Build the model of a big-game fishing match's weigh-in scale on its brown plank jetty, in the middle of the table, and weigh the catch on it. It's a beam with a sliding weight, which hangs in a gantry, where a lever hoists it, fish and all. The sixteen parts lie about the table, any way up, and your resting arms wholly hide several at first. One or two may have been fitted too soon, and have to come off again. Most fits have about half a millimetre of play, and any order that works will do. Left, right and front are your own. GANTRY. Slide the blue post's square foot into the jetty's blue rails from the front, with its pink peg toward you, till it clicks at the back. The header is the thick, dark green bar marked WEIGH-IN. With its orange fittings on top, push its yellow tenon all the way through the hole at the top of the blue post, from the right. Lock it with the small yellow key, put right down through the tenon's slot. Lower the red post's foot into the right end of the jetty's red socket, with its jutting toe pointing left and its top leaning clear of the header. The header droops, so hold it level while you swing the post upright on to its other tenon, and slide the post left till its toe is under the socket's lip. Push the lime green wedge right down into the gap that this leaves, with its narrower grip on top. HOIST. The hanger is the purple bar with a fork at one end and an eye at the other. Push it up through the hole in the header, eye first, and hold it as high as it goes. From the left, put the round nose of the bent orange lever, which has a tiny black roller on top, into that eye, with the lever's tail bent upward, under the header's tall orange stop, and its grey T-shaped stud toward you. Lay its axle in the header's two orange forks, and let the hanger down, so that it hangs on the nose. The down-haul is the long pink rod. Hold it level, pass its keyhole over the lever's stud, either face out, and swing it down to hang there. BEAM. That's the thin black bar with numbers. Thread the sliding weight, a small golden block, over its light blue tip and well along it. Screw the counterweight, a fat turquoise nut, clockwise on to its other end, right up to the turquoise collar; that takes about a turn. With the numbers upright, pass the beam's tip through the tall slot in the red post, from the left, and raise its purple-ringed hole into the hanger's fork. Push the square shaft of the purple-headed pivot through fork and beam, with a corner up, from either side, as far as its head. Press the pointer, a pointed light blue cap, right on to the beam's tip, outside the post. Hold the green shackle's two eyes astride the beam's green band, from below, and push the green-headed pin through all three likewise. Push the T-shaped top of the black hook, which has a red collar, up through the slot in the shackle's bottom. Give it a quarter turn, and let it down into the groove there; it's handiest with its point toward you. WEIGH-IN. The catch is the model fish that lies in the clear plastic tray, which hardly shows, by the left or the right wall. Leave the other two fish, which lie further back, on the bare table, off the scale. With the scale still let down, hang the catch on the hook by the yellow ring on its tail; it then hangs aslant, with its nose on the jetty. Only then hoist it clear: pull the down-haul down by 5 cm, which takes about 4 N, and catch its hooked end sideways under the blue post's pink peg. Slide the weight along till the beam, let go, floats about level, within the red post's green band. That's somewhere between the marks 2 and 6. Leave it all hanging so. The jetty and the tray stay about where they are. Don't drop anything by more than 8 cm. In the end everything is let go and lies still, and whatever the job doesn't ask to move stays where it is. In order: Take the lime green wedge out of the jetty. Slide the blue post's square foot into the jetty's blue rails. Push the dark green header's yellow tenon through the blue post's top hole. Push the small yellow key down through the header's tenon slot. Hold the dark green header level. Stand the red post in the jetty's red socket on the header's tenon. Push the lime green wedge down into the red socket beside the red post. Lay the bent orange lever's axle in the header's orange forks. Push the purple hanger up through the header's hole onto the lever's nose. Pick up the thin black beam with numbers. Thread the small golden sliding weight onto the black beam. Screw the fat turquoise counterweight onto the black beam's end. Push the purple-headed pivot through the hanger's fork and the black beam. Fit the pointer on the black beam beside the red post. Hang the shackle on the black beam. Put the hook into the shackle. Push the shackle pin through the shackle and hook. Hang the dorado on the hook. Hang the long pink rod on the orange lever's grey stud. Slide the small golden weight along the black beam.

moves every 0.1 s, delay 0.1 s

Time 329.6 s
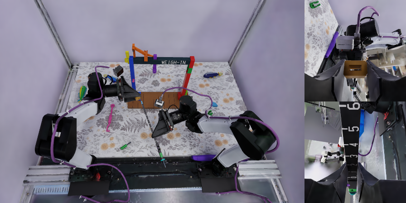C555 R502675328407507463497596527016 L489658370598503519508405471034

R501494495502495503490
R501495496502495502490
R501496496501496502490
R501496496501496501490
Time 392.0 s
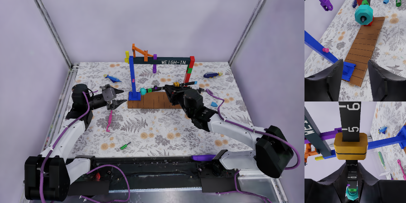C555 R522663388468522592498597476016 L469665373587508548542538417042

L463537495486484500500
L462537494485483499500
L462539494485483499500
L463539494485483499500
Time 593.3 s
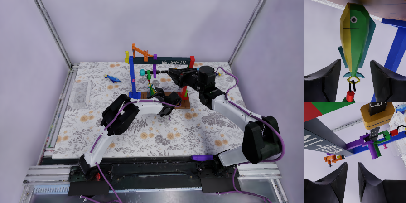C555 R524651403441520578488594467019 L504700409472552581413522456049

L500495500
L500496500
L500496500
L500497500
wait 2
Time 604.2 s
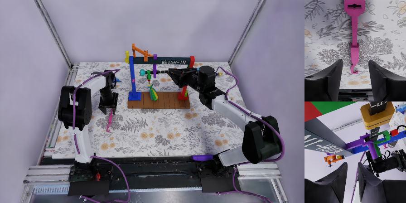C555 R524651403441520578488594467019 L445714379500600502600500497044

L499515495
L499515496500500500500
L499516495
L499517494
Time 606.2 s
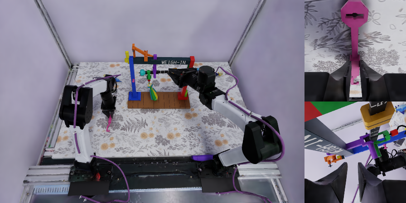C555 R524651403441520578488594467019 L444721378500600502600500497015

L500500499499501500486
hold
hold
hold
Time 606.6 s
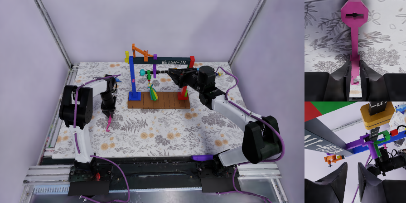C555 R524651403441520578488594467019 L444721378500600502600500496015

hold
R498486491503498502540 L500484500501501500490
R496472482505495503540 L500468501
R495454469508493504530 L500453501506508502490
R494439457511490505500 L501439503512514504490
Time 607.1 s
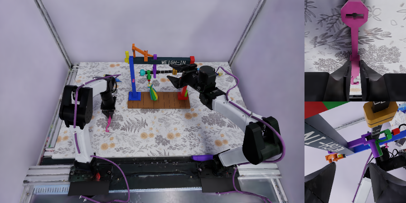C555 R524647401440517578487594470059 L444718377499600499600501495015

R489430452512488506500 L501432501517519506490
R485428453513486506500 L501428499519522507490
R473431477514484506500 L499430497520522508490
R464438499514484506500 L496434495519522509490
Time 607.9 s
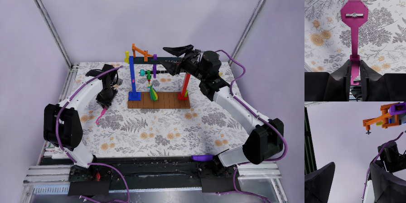C555 R510619398423495564482597485060 L444689374492596528590519461014

R475479516511492504500 L496466499513511507490
R474480517512492505500 L497464501516512508490
R475481516512493505500 L498467501515511507490
R481487510509494503500 L499465504518512508490
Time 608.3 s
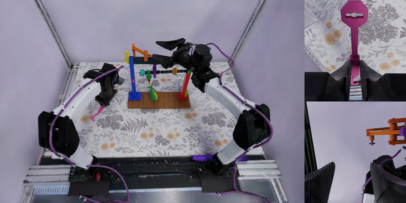C555 R503617406420489559479597491060 L444681373489592537583529453014

R490488499506496502500 L499466507520513509490
R495481494506497502500 L501466512523514511490
R496480493506498503500 L502464517526515511490
R496483494505498502500 L504462521528515511490
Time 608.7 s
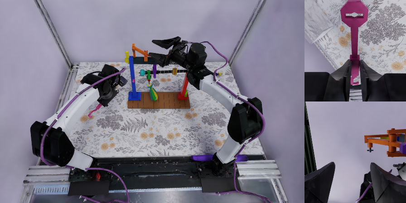C555 R501618407419488557479597491060 L444675373487586550572543445015

R497485495505498502500 L504463524528515511490
R497487496504498501500 L505462526529514511490
R498492497503499501500 L507461528530514510490
R499498499 L508456524531512510490
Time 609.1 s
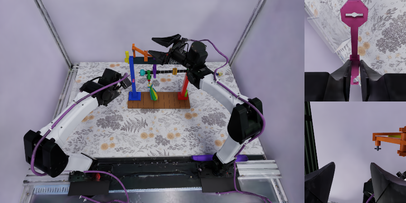C555 R501614405418483555477597495060 L445671377487573567556561444015

R499503500 L509450520533510510490
R500504501 L510444517534508510490
R500504502 L509440515534506510490
R500504502 L509438515534505510490
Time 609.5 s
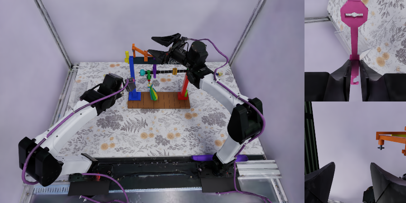C555 R500613405418483555477597496060 L448663381489556582539579452015

R500504502 L510436515534505510490
R500504502 L512435517533506510490
R500504501 L515431519532507509490
R500504501 L511441515526505505490
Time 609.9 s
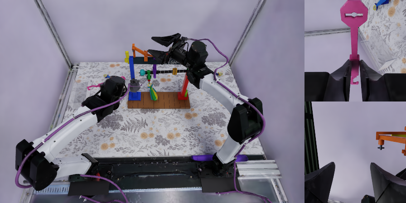C555 R500613405418483555477597496060 L452652385491535593521592468015

R500504501 L514442516524505504490
R500504501 L517445517521505505490
R500504501 L519447518520506506490
R500504501 L520444518520506506490
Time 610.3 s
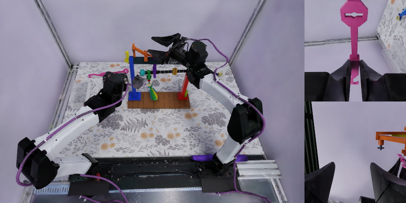C555 R500614405418483555477597496060 L456644391494522597508597478015

R500503501 L519439515521506503490
R500503500 L518438512521506501490
R500503500 L516442509520505500490
R500503500 L513450506517504498490
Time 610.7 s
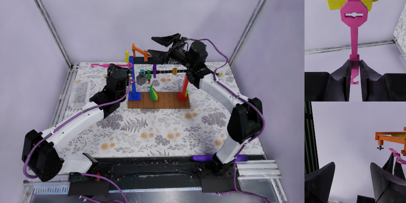C555 R500614405418483555477597496060 L460636396496513599496599487015

R500502500 L510457506514504496490
L508462507512504494490
L506465507511503493490
L506468507511503492490
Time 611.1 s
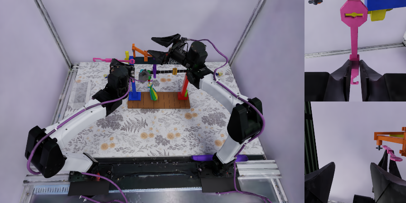C555 R500614405418484555477597495060 L463633399498509600492599491015

L503469508510503492490
L501468508510502492490
L500467508510502491490
L501467504511502491490
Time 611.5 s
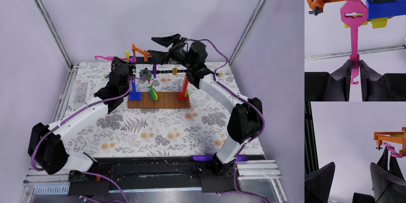C555 R500614405418484555477597495060 L463633402498509600491599491015

L501469501510502491490
L500470499510502492490
L500470499510502492490
L500470499510502492490
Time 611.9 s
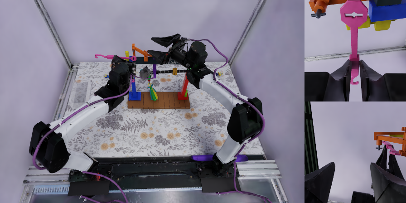C555 R500614405418484555477597495060 L463633403499508600492599492015

L500470499510502492490
L499472498509501492490
L499477498507501494490
L498485497505500496490
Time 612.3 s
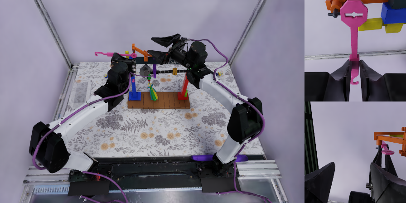C555 R500614405418484555477597495060 L464627403500502600496600498015

L498492497502500497490
L498496497
L498498498
L498499498
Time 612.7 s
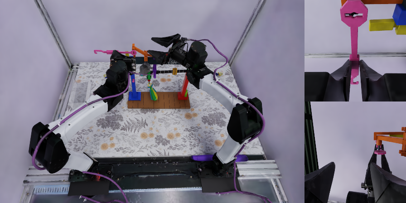C555 R500614405418484555477597495060 L464625403500500600498600501015

hold
L500503500
L500504500
L500504501
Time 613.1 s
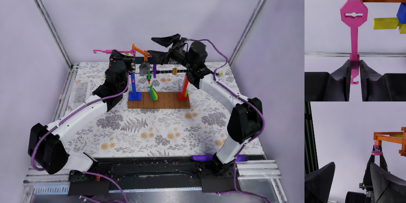C555 R500614405418484555477597495060 L463625402500499600499600501015

L500504501
L500503500
L500502500
L501502500
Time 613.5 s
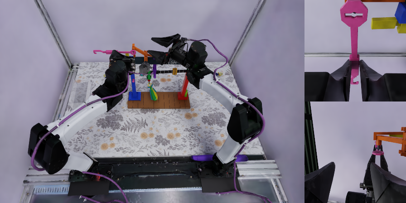C555 R500614405418484555477597495060 L463625402500500600499600500015

L501501500
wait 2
L500500501
L500500502
L500500503
L500500503
L500501504
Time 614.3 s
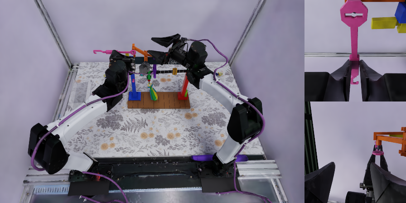C555 R500614405418484555478597495060 L463625402500500600499600500015

L500502505
L501503505
L501504506
L502505506
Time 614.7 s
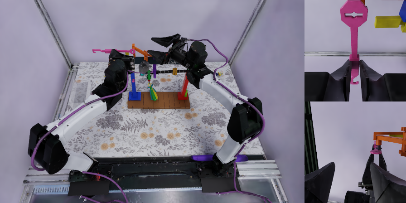C555 R500614405418484555478597495060 L462624403500499600499600501015

L502506507499500501490
L503506507
L504506507
L503506508
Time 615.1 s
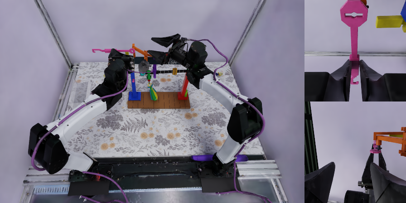C555 R500614405418484555478597495060 L462624403499499600499600501015

L503506508
L502506508
L503506508
L503506508
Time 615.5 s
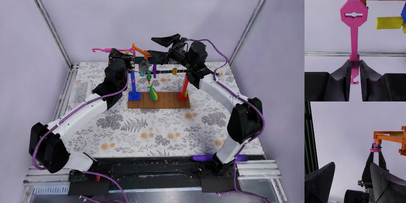C555 R500614405418484555478597495060 L462624404500499600499600501015

L503506508
L503506507
L503506507
L503506506
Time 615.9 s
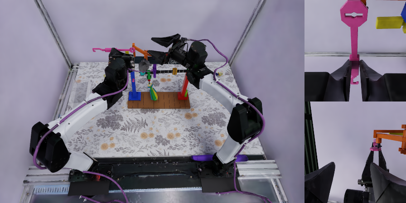C555 R500614405418484555478597495060 L462624404499499600499600501015

L503506506
L502506505
L501505504
L500503502
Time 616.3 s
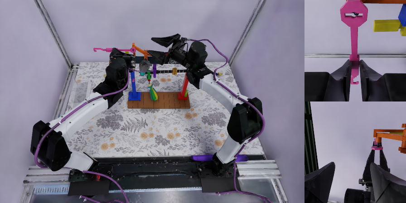C555 R500614405418484555478597495060 L463625406500500600499600500015

hold
hold
hold
hold
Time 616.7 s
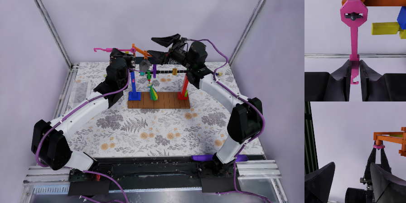C555 R500614405418484555478597495060 L463625406500500600499600500015

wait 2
L500505500500500492490
L501511500499500484490
L503516500499501477490
L505519500499501472490
L507520499500501470490
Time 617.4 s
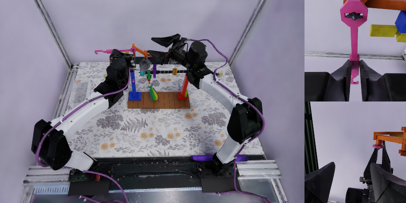C555 R500614405418484555478597495060 L463628406500500600514599500014

L508520499500501469490
L510520499500501468490
L511520499500501468490
L512519499500501467490
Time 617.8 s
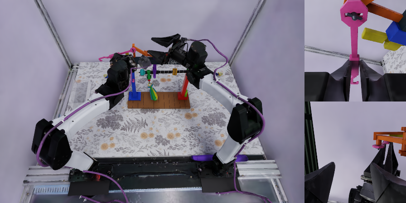C555 R500614405418484555478597495060 L465633406500500600540592500015

L512518499500501467490
L513517499499500468490
L514516499500500468490
L515515499500500468490
